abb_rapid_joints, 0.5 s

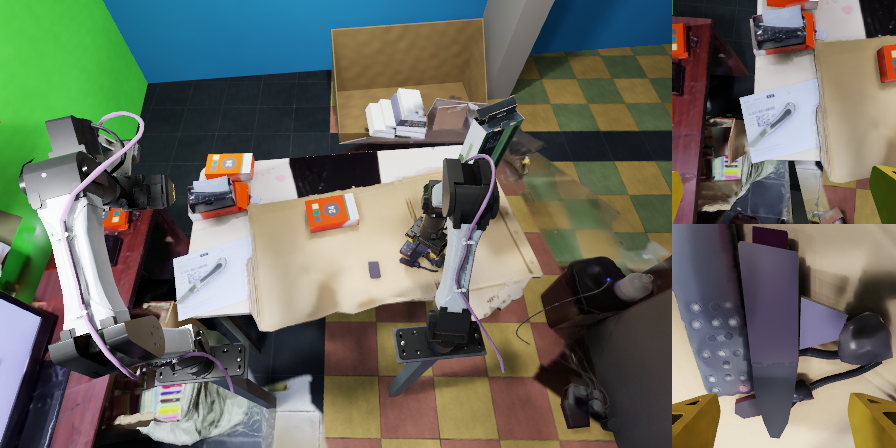R joints -10 129 59 -22 0 36, 314 -331 72, -4 1 -100, -71 -70 2, 62. L joints 13 76 98 -84 5 11, 269 330 511, 48 3 -88, 2 -100 -2, 93. Camera -195 -36 1136, 50 -3 -86, -9 -100 -2
T_ROB_R: MoveAbsJ [-9.6,129.1,59.4,-22.3,-0.2,36.1], vmax, fine, tool0;
T_ROB_R: g_MoveTo 61.6;
T_ROB_L: MoveAbsJ [13.5,76.0,98.5,-84.1,5.0,11.2], vmax, fine, tool0;
T_ROB_L: g_MoveTo 93.0;

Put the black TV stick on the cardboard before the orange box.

T_ROB_R: MoveAbsJ [-8.9,132.5,57.9,-16.0,-0.1,35.8], vmax, fine, tool0;
T_ROB_R: g_MoveTo 62.4;
